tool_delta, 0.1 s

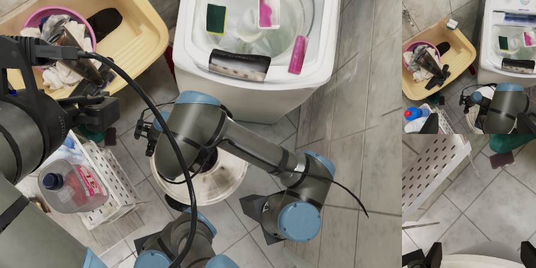R -238 1480 197, -34 93 -14, 16 21 96, 88. L -178 440 125, 1 87 49, 100 0 -4, 87. Camera 1970, 0 99 16, 100 0 0

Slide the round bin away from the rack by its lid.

R495501499500499500500 L500500500500500500500
